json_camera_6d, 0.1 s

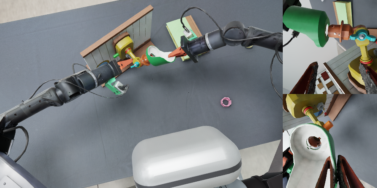R 116 -140 845, -78 23 58, 62 40 68, 3. L -57 -114 810, 70 -44 56, -55 17 82, 51. Camera 1029, 0 -27 -96
{"right": {"position": [0.116, -0.140, 0.845], "rotation": [0.078, -0.885, 0.458, 0.615, 0.404, 0.677], "gripper": 0.003}, "left": {"position": [-0.057, -0.114, 0.810], "rotation": [0.456, 0.882, 0.118, -0.549, 0.175, 0.817], "gripper": 0.051}}

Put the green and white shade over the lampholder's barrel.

{"right": {"position": [0.113, -0.140, 0.847], "rotation": [0.077, -0.881, 0.467, 0.612, 0.411, 0.676], "gripper": 0.000}, "left": {"position": [-0.057, -0.115, 0.810], "rotation": [0.456, 0.882, 0.118, -0.549, 0.174, 0.817], "gripper": 0.050}}
